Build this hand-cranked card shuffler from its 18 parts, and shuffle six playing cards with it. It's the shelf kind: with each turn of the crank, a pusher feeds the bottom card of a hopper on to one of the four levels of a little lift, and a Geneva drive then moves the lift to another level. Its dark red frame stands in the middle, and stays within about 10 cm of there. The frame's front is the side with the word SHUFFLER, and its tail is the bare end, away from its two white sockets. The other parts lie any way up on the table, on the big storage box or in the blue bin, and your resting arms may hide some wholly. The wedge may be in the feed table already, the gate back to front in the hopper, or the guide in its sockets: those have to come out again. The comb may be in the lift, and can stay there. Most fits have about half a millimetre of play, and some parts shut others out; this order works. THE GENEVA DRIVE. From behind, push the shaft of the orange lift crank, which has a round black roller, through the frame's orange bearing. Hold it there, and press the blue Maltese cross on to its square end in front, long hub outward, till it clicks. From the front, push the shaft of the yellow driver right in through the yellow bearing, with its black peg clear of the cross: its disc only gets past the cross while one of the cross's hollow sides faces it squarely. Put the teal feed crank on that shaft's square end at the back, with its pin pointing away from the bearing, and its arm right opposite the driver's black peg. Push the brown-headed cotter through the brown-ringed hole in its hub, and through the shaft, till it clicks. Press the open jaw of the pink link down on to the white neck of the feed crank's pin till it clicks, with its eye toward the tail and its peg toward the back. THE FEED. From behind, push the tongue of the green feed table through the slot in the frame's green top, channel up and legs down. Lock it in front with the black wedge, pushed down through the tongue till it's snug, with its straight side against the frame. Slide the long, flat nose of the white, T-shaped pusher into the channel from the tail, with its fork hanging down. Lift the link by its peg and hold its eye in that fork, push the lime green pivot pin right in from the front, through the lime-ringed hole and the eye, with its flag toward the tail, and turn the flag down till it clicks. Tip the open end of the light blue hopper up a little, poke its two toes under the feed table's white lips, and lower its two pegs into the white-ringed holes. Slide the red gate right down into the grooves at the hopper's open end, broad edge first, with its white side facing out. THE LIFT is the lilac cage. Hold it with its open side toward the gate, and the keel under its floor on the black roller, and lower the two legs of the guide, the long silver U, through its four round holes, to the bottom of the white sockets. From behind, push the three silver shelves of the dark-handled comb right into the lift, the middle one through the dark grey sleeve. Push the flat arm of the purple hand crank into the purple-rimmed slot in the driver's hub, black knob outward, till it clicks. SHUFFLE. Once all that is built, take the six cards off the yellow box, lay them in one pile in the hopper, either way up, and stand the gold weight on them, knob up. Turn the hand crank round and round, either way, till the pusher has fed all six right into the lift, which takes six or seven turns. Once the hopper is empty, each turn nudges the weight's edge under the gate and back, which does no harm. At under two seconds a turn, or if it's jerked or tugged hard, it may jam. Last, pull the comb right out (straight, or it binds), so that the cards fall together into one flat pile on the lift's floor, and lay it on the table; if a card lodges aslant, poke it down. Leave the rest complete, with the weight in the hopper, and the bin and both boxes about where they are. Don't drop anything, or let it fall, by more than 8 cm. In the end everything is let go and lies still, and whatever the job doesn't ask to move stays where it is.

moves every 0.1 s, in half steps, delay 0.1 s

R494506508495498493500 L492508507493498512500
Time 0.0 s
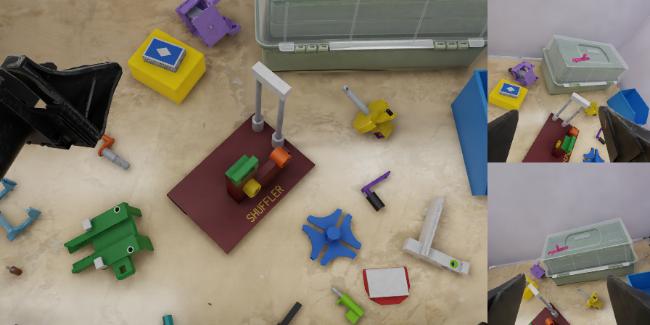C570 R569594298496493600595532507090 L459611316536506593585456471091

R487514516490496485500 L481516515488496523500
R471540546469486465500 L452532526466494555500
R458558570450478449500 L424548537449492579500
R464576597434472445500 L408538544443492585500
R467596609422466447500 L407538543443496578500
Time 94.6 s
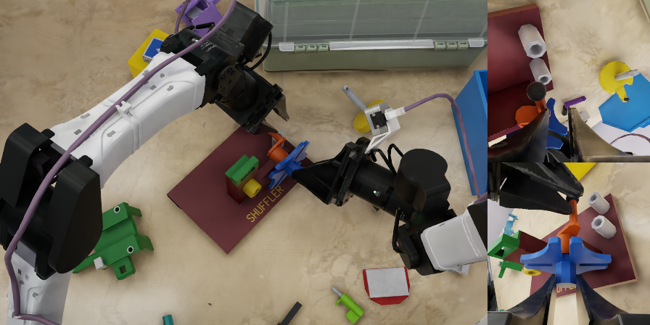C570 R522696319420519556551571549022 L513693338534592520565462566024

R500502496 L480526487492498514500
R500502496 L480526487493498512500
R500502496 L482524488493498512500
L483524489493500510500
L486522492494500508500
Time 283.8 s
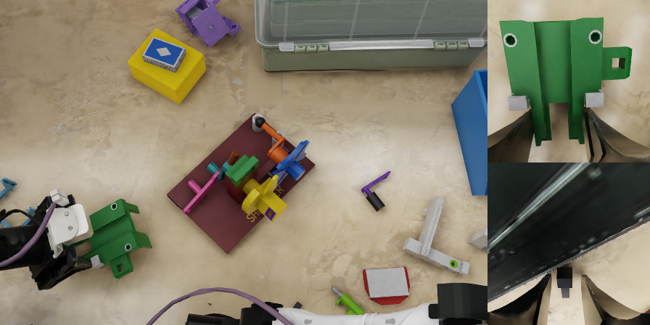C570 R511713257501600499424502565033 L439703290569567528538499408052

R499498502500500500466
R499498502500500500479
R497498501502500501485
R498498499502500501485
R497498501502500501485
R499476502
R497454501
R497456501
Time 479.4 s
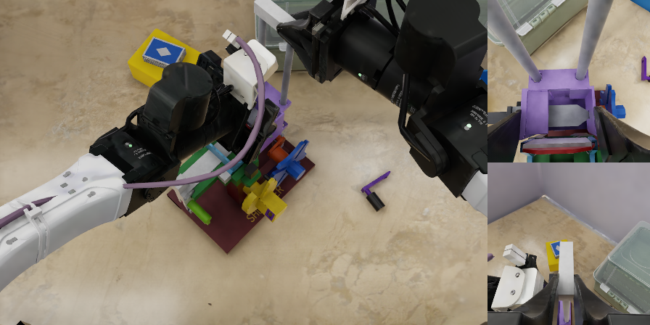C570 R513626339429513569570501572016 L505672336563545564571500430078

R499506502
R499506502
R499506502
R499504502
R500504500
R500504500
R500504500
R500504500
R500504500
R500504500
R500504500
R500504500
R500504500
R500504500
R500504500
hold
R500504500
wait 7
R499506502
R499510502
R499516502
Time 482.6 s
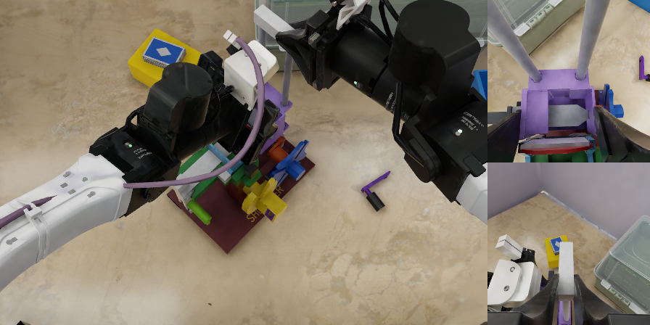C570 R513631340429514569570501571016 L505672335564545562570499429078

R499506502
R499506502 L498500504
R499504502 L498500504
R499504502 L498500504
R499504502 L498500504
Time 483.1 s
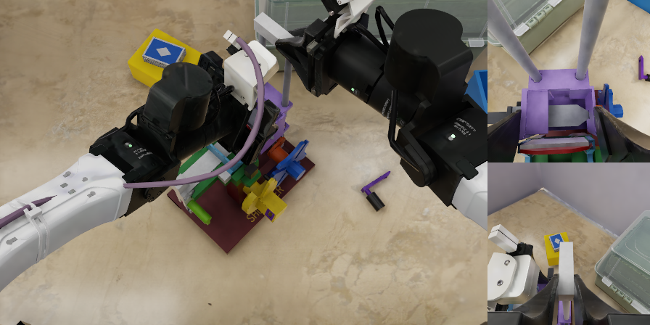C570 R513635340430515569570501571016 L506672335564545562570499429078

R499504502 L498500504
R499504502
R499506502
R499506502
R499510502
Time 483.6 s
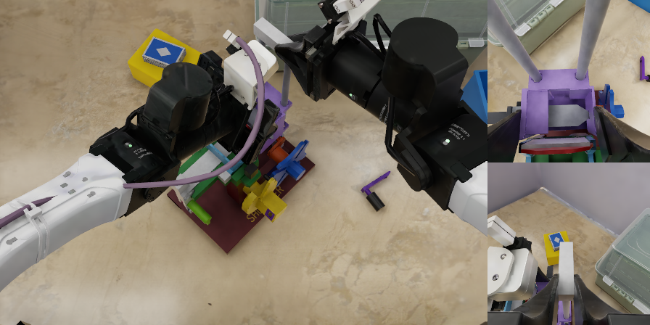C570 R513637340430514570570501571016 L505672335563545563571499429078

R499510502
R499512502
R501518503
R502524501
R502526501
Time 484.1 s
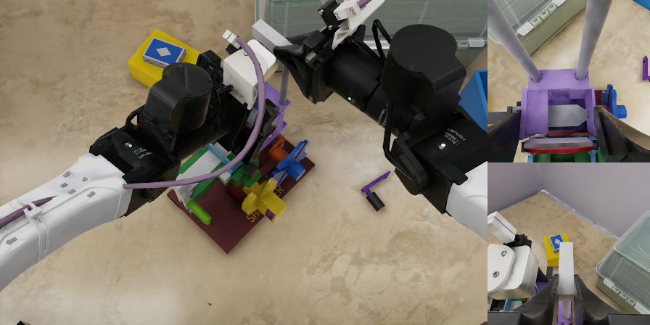C570 R513638340429511569570500572016 L505672336562545564571500430078

R504530502 L504498497
R503534504495502497490
R503538504493502496490
R503540504493502496490
R503544504491502495490
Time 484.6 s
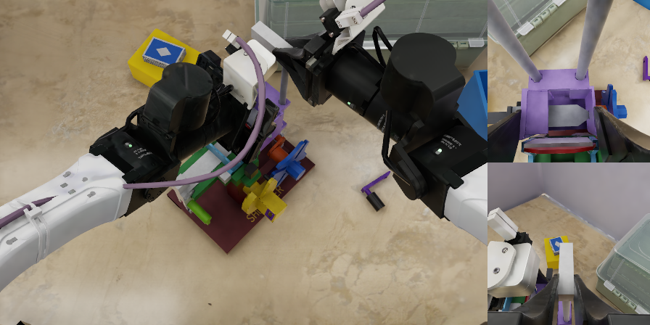C570 R512639339428508569569499572016 L505672336562545564572500430078

R503546504491502495490
R503546504489502494490
R504548505489502494490
R504552505489502494490
R504554505488502493490
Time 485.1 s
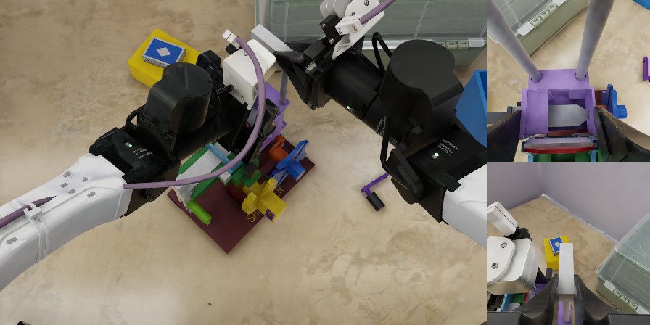C570 R512640339428507569569499572016 L505672336562545564572500430078

R503558506488502493490
R503560506488502493490
R503562506486502492490
R503566506486502492490
R502568508484502492490
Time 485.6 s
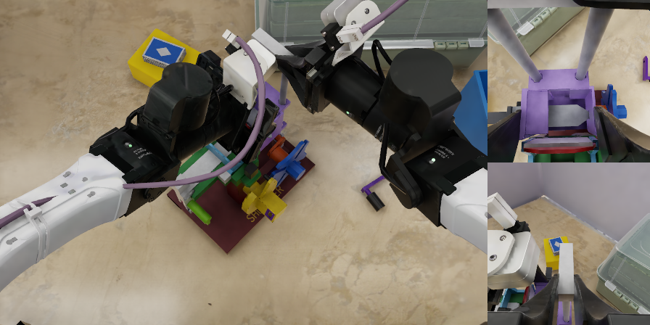C570 R512642339428505569569498572016 L505672336562545564572500430078

R502570508484502492490
R502574508484502492490
R502578508484502492490
R502578508482502491490
R502580508481502490490
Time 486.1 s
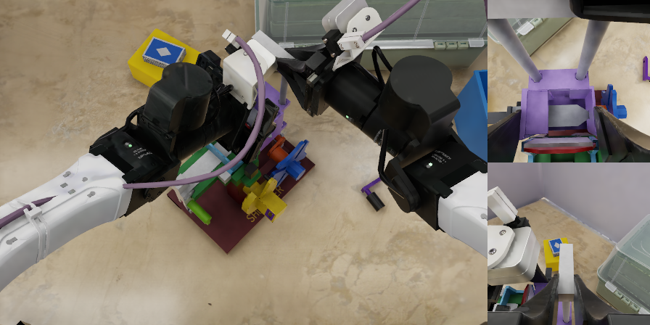C570 R512643339428503569569497572016 L505672336562545564572500430078

R500500500500500500490
hold
hold
hold
R501504503498500499507
R501502503
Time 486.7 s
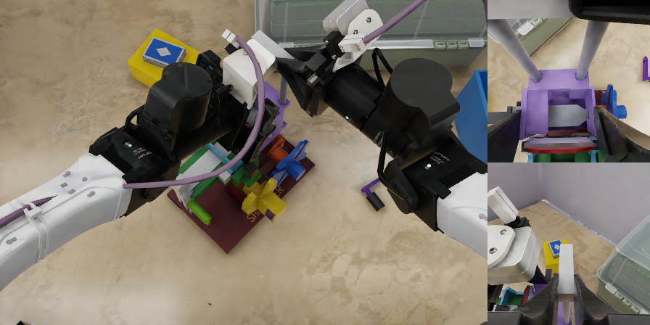C570 R512643339428502569569497572016 L505672336562545564572500430078

R503502504496500500500
R502502505493500501500
R503500506493502501500
R504500509493502501500
R504498509493502501500
R504498509492502502500
R504498509492502502500
R504498509492502502500
R504498509493502501500
R504498509493502501500
R502498508493500501500
R499498506
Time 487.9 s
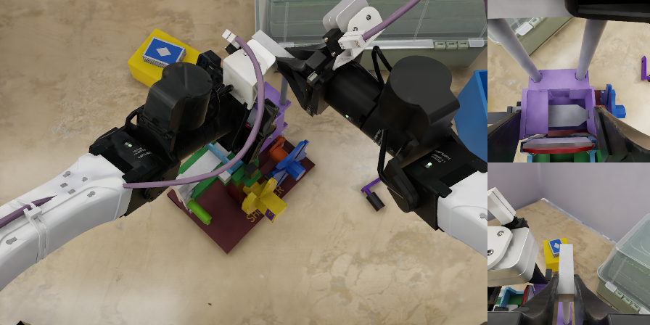C570 R513643339428503570570499572016 L505672335563545563571499430078

R498496504 L498500504
R496492503 L495500504
R497492501 L495500504
R496492500 L495500504
R496492500 L495500504
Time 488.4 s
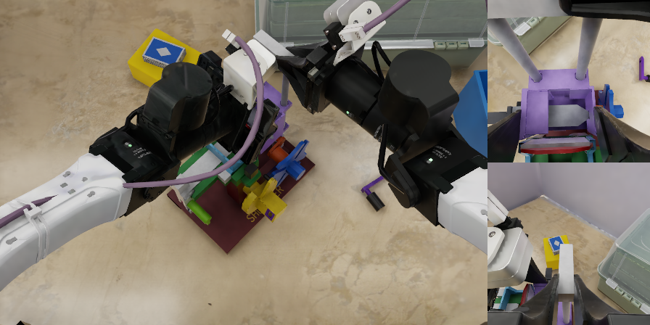C570 R513644340429505570570501571016 L505672335563545563571499429078

R498492499 L495500504
R498492499 L498500504
R498492499
R498492499
R498492499
R498494499
R498492499
R498494499
R498494499
R500494500
R500494500
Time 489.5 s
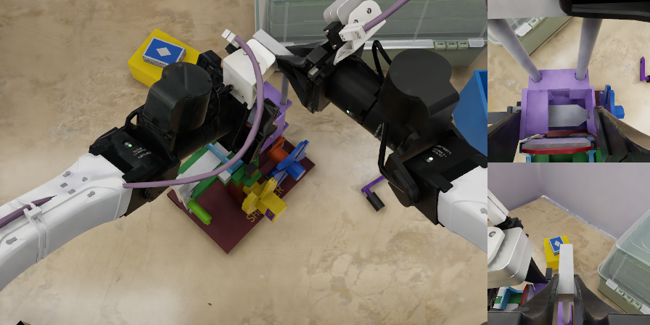C570 R513643340428505570570501572016 L505672335563545563571499430078

R500496500
R498496499
hold
R502502501
R502508501498500499500 L498502499
R502512501
R500516500 L498502499497500501490
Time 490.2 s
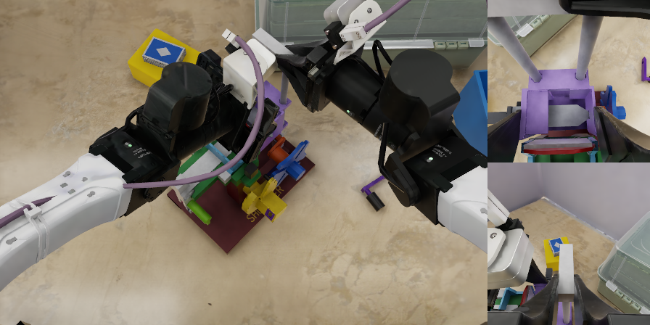C570 R513643340428504569569500572016 L505672336563545564571500430078

R499520497
R499522497498502499500
R502528496
R504536497 L500504496
R505540498 L500504496
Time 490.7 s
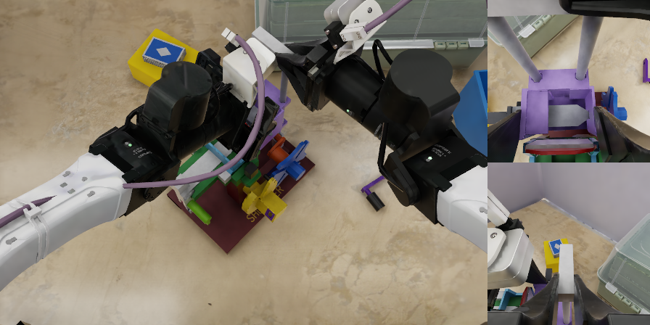C570 R513642340428503569569500572016 L505671336562544564572500430078

R505546498 L500506496
R504550500495504497500 L499504497
R506552501495504497500
R506556501493504496500
R507562499491506495500
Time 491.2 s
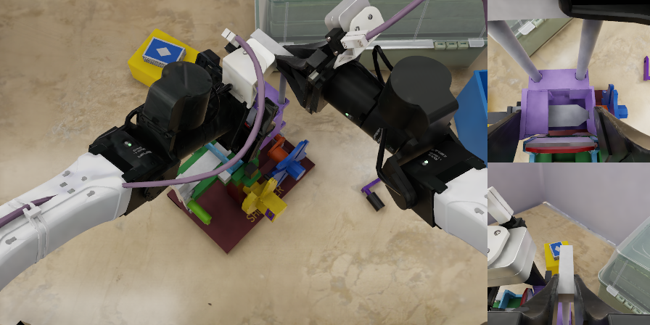C570 R512643340427500569569499573016 L504672336562545564572500431078

R507564499489506494500
R509570500488506493500
R507576499486506492500
R507580499484506492500
R507586499482506491500
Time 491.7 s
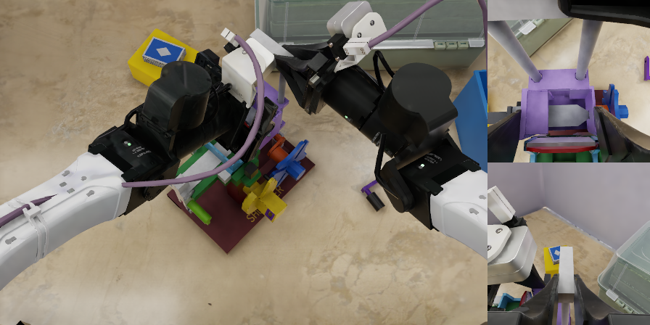C570 R512643340427496568569498573016 L504672336562546564572500431078

R509590500481506490500
R510594498479506489500
R500500500500500500500 L500500500
hold
hold
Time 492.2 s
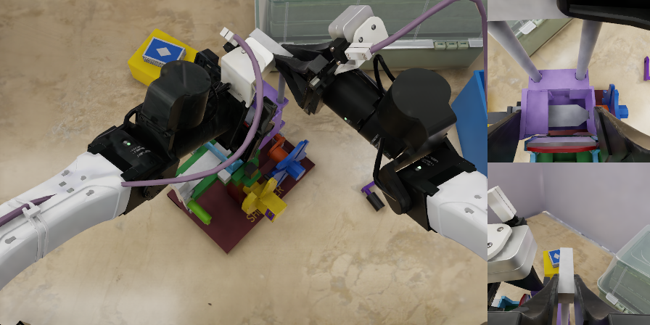C570 R512643340427493568568497573017 L504672336562546564572500431078

hold
R500504500 L500502500500500500514
R500506500 L499502502500500500513
R500506500 L499502502500500500512
R503504504 L495506502
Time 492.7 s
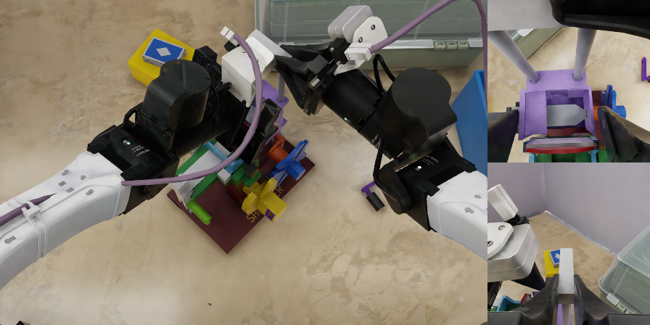C570 R511643340426493567568497574016 L505671336563545563571499430089

R503504504 L493510501498496504500
R504504502 L493512501498496504500
R506504501499504502500 L494512499498496504500
R509504500499506502500 L494512499498496504500
R508504498501506503500 L495512497498496504500
R509504496501506503500 L496512495
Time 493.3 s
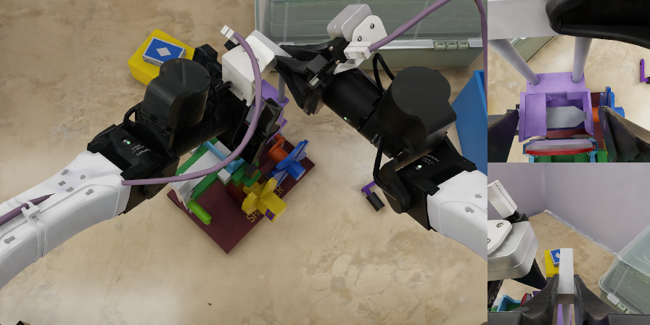C570 R511643340427493568568498574016 L505671336564544563571499429090

R509508496501506503500 L498512495
R507510495 L499510493
R508514493 L499510493
R506518492 L500510491
R506520492 L500510491
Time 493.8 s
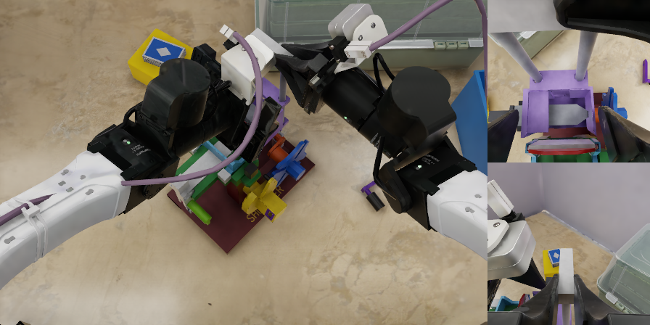C570 R512643341427493569569498573016 L505671337562544564572500430090

R506522492 L502510492
R506522494 L499510493
R506522494 L497508496
R506522494 L497508496
R506522494 L498504499
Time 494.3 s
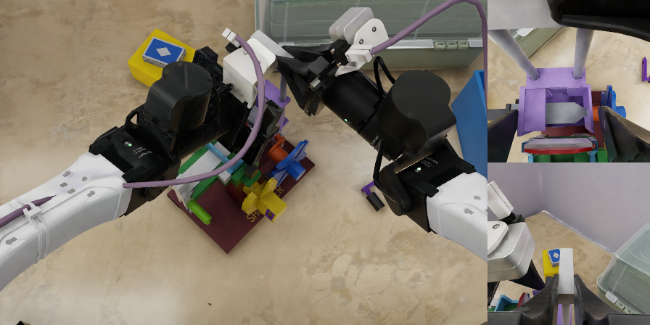C570 R512644340428493569569497572016 L505672336562545564572500430090

R506520494
R505520496
R505520496
R503518495
R502512496
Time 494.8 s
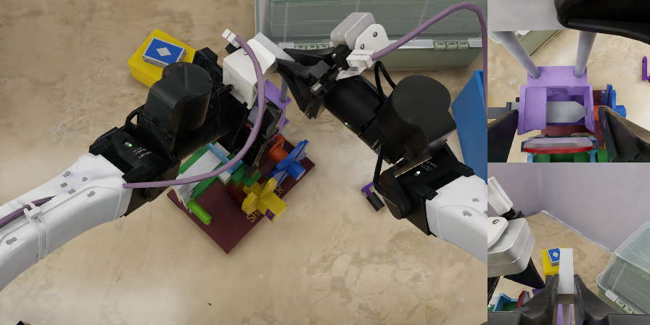C570 R513645340428492569569497572016 L505672336562545564572500430090

R499506497
R498504499
hold
R496502498
hold
hold
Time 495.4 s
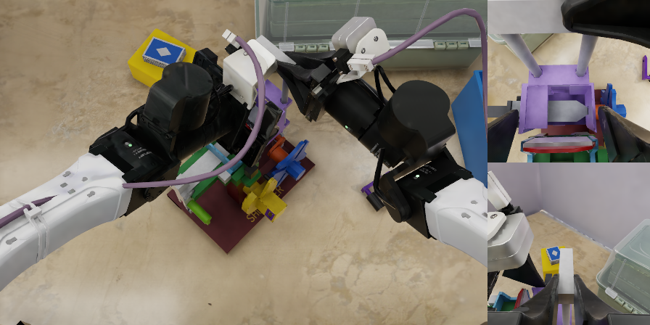C570 R513646340429492570570498571016 L505672336562546564572500430090

hold
hold
hold
R500504500498500499490 L498496499
R500504500 L496496498
R500504500 L494490494
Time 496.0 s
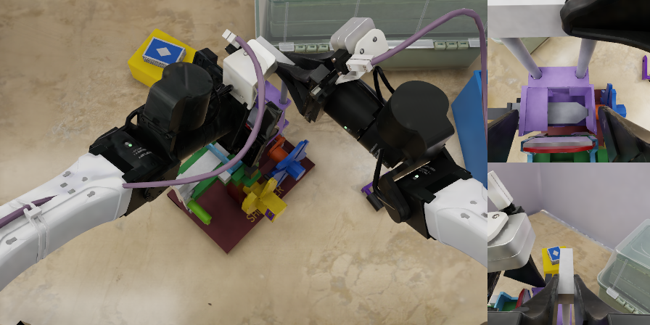C570 R513646340429492570570498571016 L505672335562546564572500430090

R500504500 L491486491499500502500
R500504500 L486476488
R500504500 L483468484
R500504500 L481456481
R500504500 L477448479500500500500
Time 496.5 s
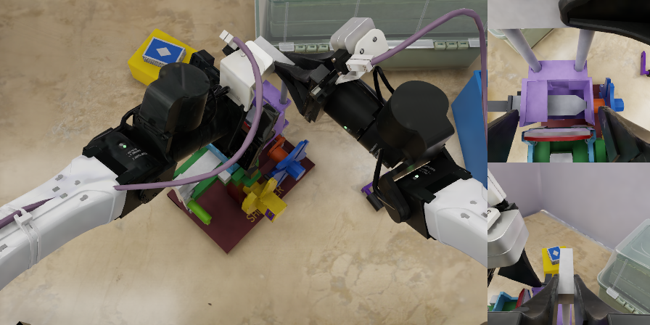C570 R513646340429492570570498571016 L503671333562548563572500430090

R500508500 L474440477496500500500
R500510500 L471434478491498500500
R502516501497500501490 L474424489468496483500
R502516501 L473420499444494468500
R502516501 L467452523422488451500
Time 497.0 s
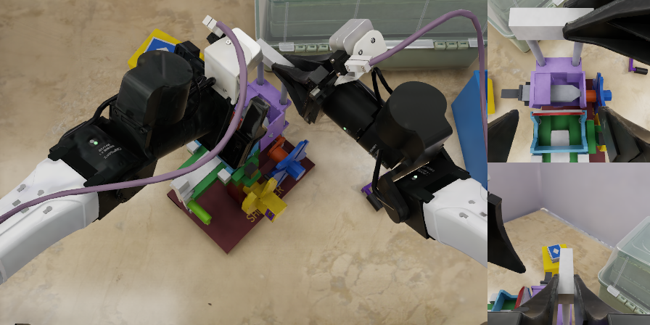C570 R513648340429493570570499572016 L499659330562549561572494431090

R502512501 L468492535406486443500
R502508501 L465564536391486442500
R502506501 L461604531383486442500
R502504501 L450616530392484438500
R502504501 L443608535405480436500
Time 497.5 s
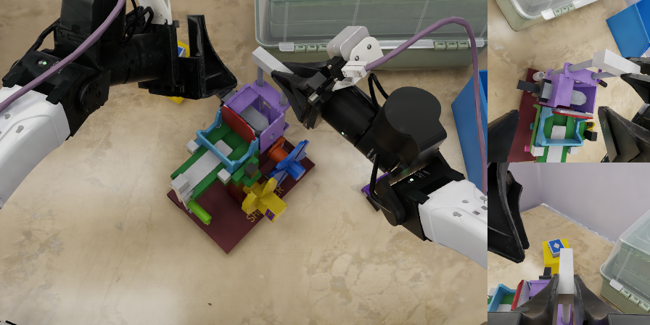C570 R513652340429495570570500572016 L488662342570556545572441462090

R502502501 L442606524423480441500
R502502501 L446614512434484449500
R502498501 L469592495454492462500
R502500501503500504490 L487560491472498472500
L502522492490502481500
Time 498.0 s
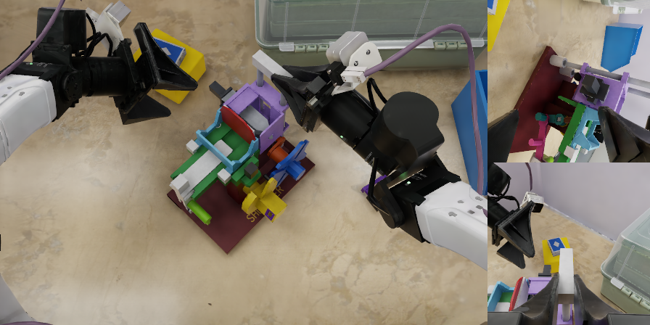C570 R513654339429494570570500572016 L474686346577555532555417509090

L506502497499504486500
L505500498499506488500
L503504495498506492500
L501506494498506492500
L501508494497504494500
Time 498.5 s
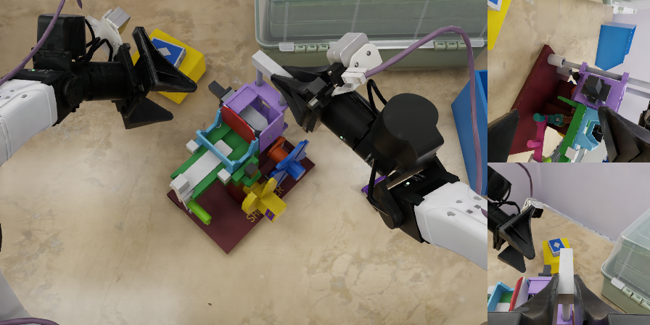C570 R513654339429494570570500572016 L475686346580551531551415510090

R501496503 L500508496498504495500
R501496503 L499508497
R502496501 L499506497
R502496501
R502496501
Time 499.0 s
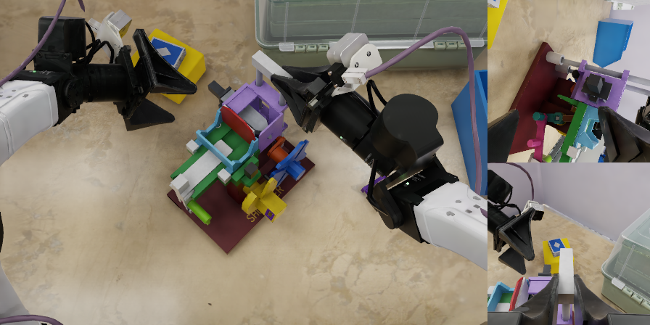C570 R513654339429493570570500572016 L475687346582549529549413510090

hold
R500496500
hold
hold
hold
R500496500
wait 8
R500502500
R500506500498500499490
R500508500
R502508501
R502512501
R502514501
R500516500
R500518500
R500520500
R500524500
R500526500
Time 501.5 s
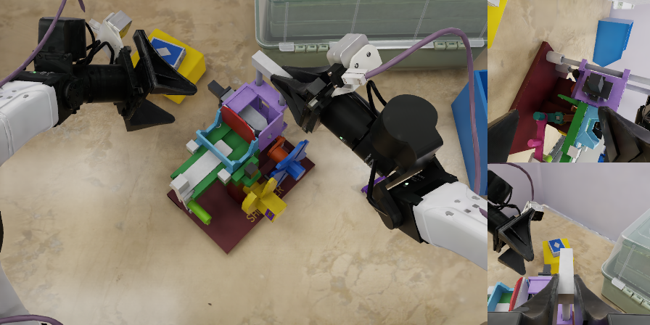C570 R513654340429493570570500572016 L475687346582549529548413510090

R500528500
R500530500
R500532500
R500534500
R501536498
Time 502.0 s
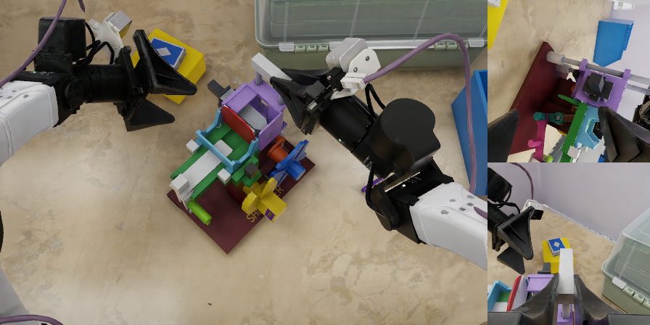C570 R512656340429492570570500572016 L475687346582549529549413510090

R501532498
R501530498
R501528498
R501528498
R501526498
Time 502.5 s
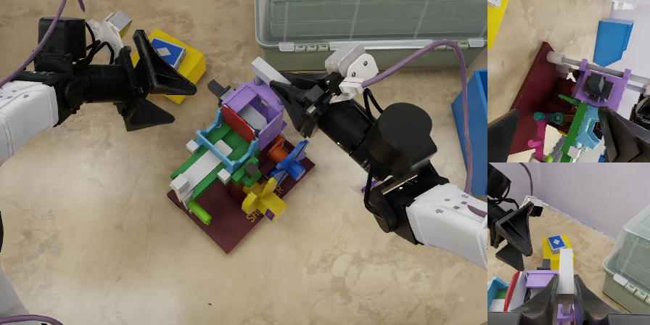C570 R512659340429492570570500572016 L475687346582549530549413510090

R501526498
R501524498
R501522498
R501522498
R501522498
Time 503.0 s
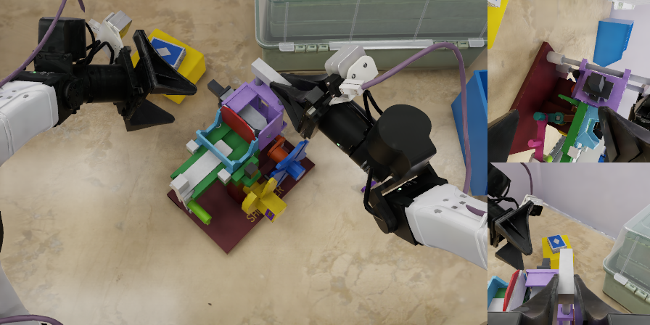C570 R512659340429492570570500572016 L475687346582549530549413510090

R501520498
R501516498
R501512498
R501512498
R500512500
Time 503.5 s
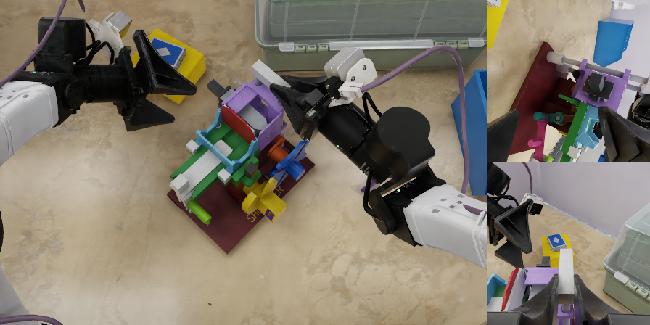C570 R512661340429492570570500572016 L475687346582549530549413510090

R500512500
R500512500
R500512500
R500510500
R500510500
R501510498
R501510498
R501508498
R500508500
R500508500
R500508500
R500508500
R500506500
R500506500
R500504500
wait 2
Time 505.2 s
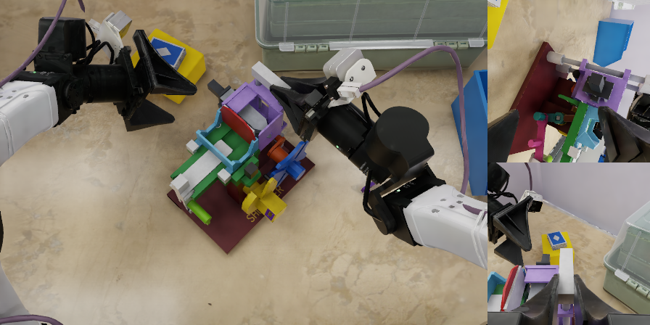C570 R512661340429493570570500572016 L475687346582549530549413510090

hold
R502504501 L502484505504500500500
R503506504496502498490 L503468511512500499500
R504510505 L517428532532502504500
R506512506495504497490 L533388554552506509500
R506514506495504497520 L553348576574506514500
R506514506495504497520 L577326582585510518500
R505498503495502497518 L594330566584508520500
R503474499498502499500 L600340558584506520500
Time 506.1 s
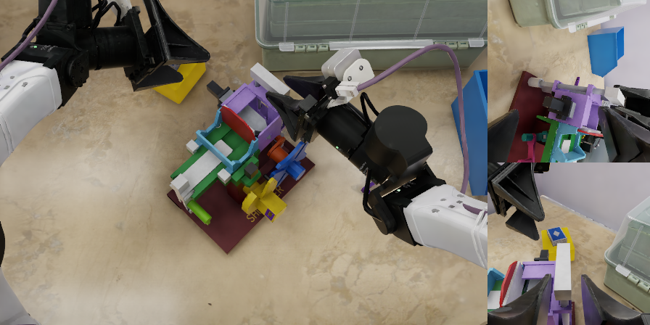C570 R513664340429497570570501572034 L483669355580544540554418482090

R505442496498500499500 L610354540582504521486
R504404493501498503500 L616358528583502519486
R526400468484496505500 L630368508582500516490
R546414448463494505500 L635376493580498515500
R574458408440496506500 L639400470575498513500
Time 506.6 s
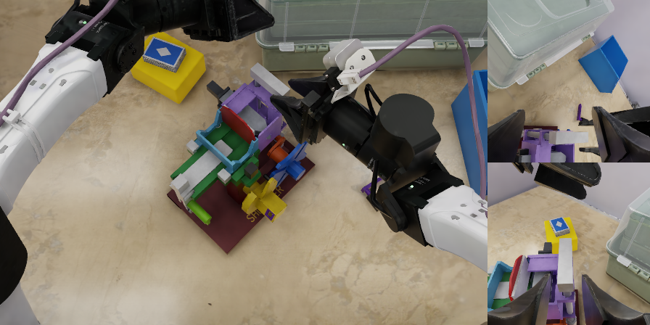C570 R515660336428507569570506572035 L507648358580533551560441445076

R584492381425496510500 L638414453570498508500
R580524359418498513540 L629444437562498506500
R575546347415500516540 L620470428556498505500
R561566338413502519540 L602510419546498507500
R554582331410504520516 L588532415539498507500
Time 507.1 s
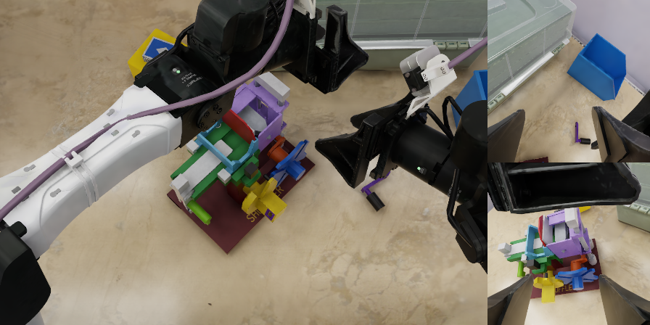C570 R533658316429528564570537561076 L536644342581525552558468425076

R541578334413506524511 L571550418535498507500
R534568339421508526500 L558556420531498505500
R522554365435508524500 L546568427529498504500
R514546385446508521500 L539580430526498502500
R504530420461504518500 L529594441523500503500
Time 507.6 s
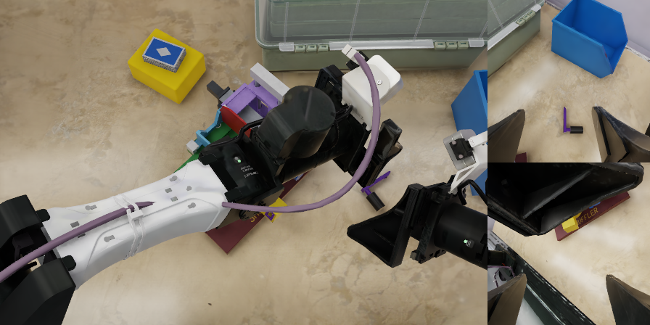C570 R543670288429545554567567532089 L548664321581530550556486418076

R499520447473502513500 L526610448518500505500
R495508470485500510500 L522620464515500506500
R495498484494498506500 L517624473512498507500
R495492493500496504500 L516614488510498503500
R496490498 L516604500509498500500
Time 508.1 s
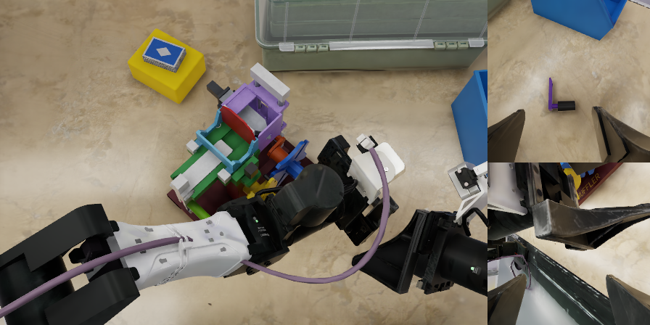C570 R544675280428549549564574519089 L550690309579536549553497416076

R496488500504498505500 L518574509508496498500
R495488502505498503500 L518550514507496495500
R496488503505498503500 L515518510506496492500
R496490503505498503500 L516496508507496490500
R498490504506498501500 L516488508506496489500
